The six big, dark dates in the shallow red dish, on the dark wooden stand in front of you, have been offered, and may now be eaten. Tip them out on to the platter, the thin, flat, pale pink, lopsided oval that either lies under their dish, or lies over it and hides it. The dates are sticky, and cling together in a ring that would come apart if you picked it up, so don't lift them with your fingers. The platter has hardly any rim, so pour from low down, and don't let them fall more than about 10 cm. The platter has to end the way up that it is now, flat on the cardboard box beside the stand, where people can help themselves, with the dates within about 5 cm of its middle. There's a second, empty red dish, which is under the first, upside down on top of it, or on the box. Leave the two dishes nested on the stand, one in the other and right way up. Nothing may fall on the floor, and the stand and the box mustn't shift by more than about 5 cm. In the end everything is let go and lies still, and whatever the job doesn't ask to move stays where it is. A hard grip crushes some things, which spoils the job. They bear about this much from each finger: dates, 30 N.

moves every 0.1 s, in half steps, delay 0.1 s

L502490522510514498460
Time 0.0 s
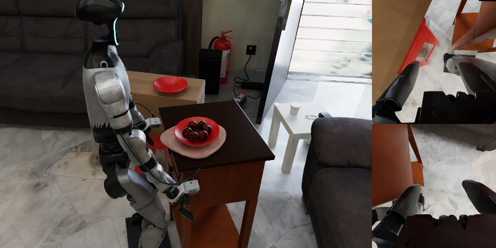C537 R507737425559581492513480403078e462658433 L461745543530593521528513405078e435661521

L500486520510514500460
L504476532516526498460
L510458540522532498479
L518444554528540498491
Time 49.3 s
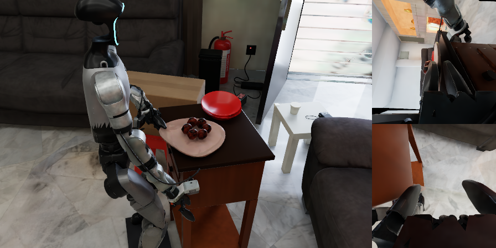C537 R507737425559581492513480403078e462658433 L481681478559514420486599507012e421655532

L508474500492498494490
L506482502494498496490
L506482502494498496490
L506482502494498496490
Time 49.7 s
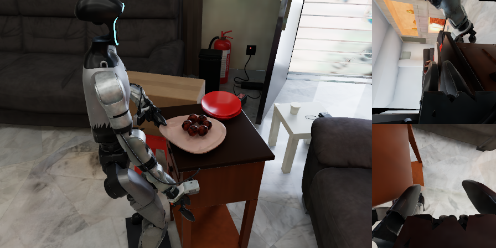C537 R507737425559581492513480403078e462658433 L481678478559512420487599506012e421655533

L506484500494498496490
L502490500
L502494500
hold
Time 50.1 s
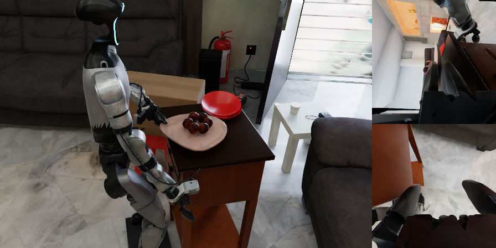C537 R507737425559581492513480403078e462658433 L482676478560510420489599503012e421655533

hold
hold
L504492506498500492490
L506482512496498484490
L508484522498496484490
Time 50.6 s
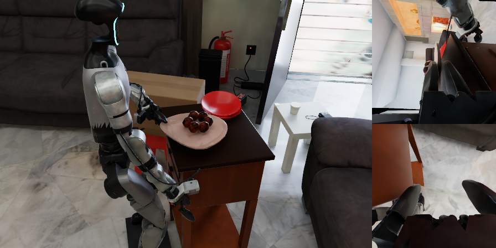C537 R507737425559581492513480403078e462658433 L482675478560506421491600501012e421654533

L508490530502496488490
L508494532504494492490
L506496534504494496490
L504496534502492498490
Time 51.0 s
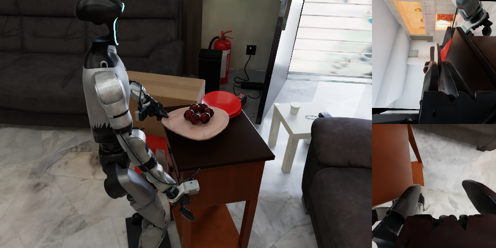C537 R507737425559581492513480403078e462658433 L484672483563501422498600500012e421653534

L504494536502492498490
L504492536500490498490
L506492532502492498490
L504494534500490498490
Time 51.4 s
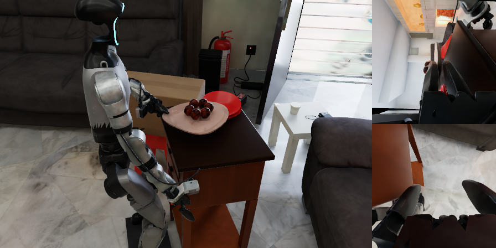C537 R507737425559581492513480403078e462658433 L484671488566501425499600501012e419651536

L502494534500490498490
L502496538500488500490
L502496540502488500490
L502494540502488498490
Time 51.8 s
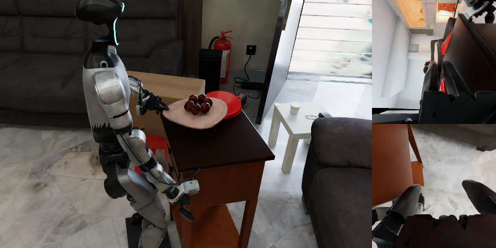C537 R507737425559581492513480403078e462658433 L484670493570501429499600500012e417650538

L502494540502488498490
L504494532502490498490
L502496532502490500490
L498496534502488500490
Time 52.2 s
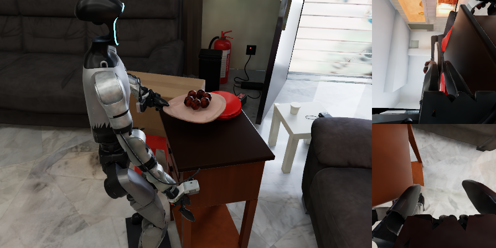C537 R507737425559581492513480403078e462658433 L484669498574500433499600500012e415648539

L498498540502486500490
L498496542502486498490
L500496542502486498490
L498498544502486500490
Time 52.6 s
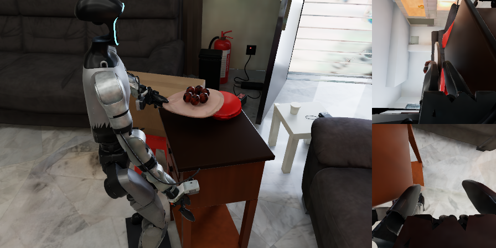C537 R507737425559581492513480403078e462658433 L483669504579500438499600499012e412646539

L498500544502486500490
L496500544504486500490
L496500544504486500490
L496500544504484500490
